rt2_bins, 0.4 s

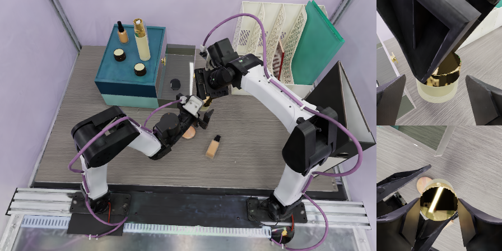R 356 -44 171, 39 38 -84, 40 -89 -22, 54. L 349 -37 133, 80 -59 7, -59 -80 -10, 85. Camera -128 7 834, 48 1 -88, 4 -100 1

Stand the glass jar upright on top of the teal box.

0 128 128 128 128 128 128 213 128 128 128 128 128 129 123
